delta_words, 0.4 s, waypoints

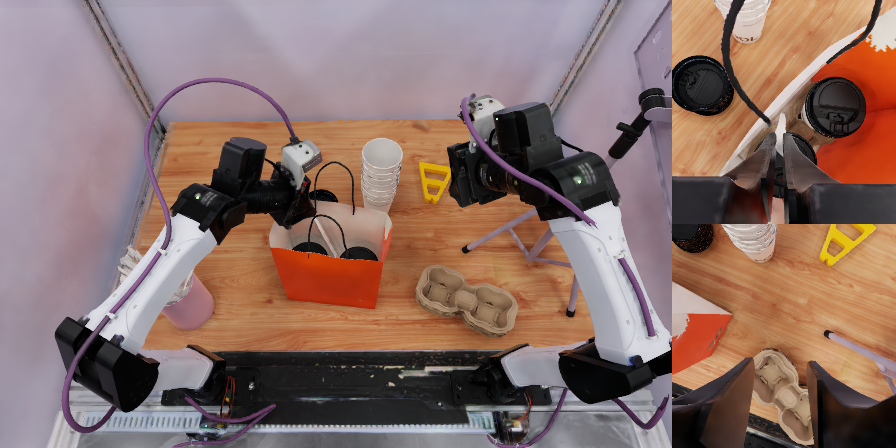R 216 604 445, -27 70 67, 93 -1 38, 37. L -62 680 449, 71 56 43, 58 -12 -80, 4. Camera 945, -2 85 52, 100 2 0

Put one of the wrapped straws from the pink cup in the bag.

R right 0 tipaway 0 close 1 L right 1 down 8 near 2 tipaway 2 cw 1 tipright 1 close 4
